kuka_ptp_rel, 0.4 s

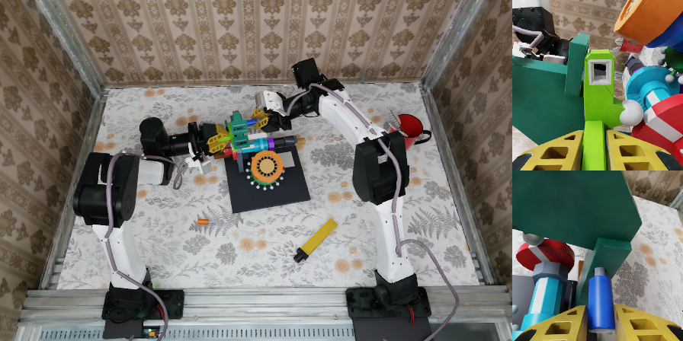R joints 19 132 117 -44 -57 -70, 450 15 173, -4 88 -47, 95 17 25, 16. L joints -9 113 51 64 73 77, 394 100 183, 19 -98 1, -20 -5 -98, 12. Camera -161 0 965, 50 2 -87, 0 -100 -2

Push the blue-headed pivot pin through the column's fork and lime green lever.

R: PTP_REL {A1 0.79, A2 0.20, A3 0.17, A4 0.68, A5 -0.18, A6 0.78}
R: GRIP(13.0)
L: PTP_REL {A1 0.07, A2 -0.11, A3 -0.06, A4 -0.29, A5 0.00, A6 0.09}
L: GRIP(8.4)
